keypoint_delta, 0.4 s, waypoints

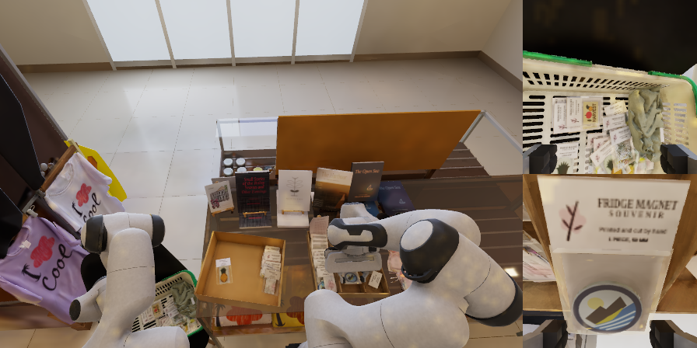R 325 1003 367, 3 73 -68, 100 0 5, 60. L -576 1273 356, 34 89 31, 80 -44 40, 76. Camera 1087, -1 75 66, 100 1 0

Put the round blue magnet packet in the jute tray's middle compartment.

R504520500482500499518500501 L501500500503501500494502496
